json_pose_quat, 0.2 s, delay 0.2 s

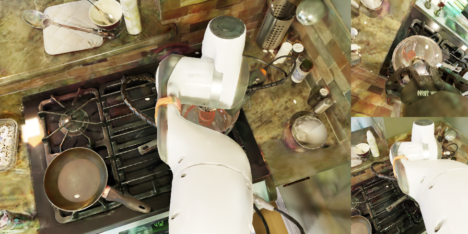R 467 -229 233, -1 0 -100, -53 85 1, 44. Camera 145 -30 1041, 35 -10 -93, -27 -96 0
{"arm": {"position": [0.467, -0.229, 0.233], "rotation": [0.004, 0.273, -0.962, -0.002], "gripper": 0.044}}

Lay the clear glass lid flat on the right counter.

{"arm": {"position": [0.476, -0.252, 0.233], "rotation": [0.002, 0.265, -0.964, 0.000], "gripper": 0.004}}
